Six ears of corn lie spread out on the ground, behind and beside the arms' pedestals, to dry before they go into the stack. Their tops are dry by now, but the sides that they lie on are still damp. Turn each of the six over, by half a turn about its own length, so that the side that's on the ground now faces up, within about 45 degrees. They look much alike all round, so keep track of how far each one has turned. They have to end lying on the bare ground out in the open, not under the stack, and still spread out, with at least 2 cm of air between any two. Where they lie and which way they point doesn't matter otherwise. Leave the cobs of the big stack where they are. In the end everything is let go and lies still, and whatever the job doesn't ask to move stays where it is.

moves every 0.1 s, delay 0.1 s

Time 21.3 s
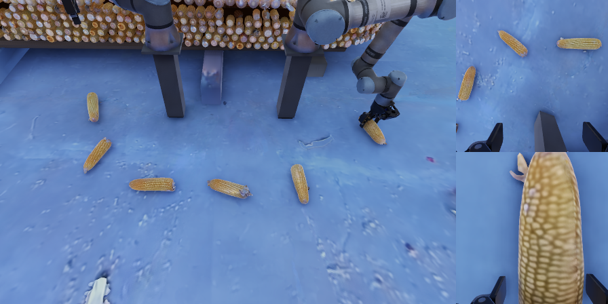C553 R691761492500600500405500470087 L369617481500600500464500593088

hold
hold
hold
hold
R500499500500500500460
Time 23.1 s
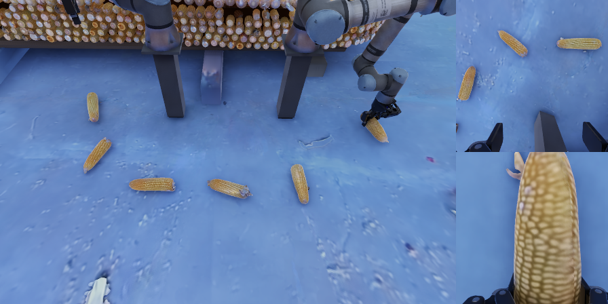C553 R691757492500600500405500470062 L369617481500600500464500593088

R499498500
hold
hold
hold
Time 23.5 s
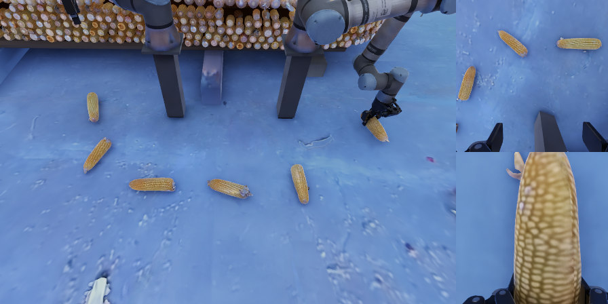C553 R691756492500600500405500470062 L369617481500600500464500593088

hold
R500500493499503500490
R497496474496510500490
R490490444492521500490
R480481408486534499490
R464471375481547499490
R467475394484540499490
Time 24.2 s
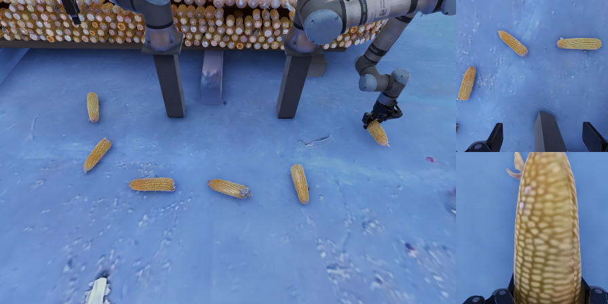C553 R689754481500600494401499484062 L369617481500600500464500593088

R450467375480548499490
R459475408485536499490
R439466387480545499490
R450473414485535499490
